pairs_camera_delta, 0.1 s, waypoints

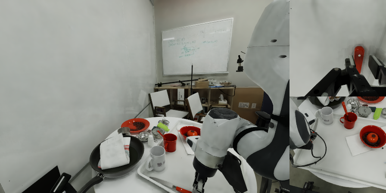R 200 366 458, -10 94 34, -48 25 -84, 31. Camera 528, -7 -97 -25

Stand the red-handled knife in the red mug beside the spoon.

position x=-6 y=+21 z=+8 rotation rx=+0.2 ry=+0.2 rz=+0.1 grip=-1
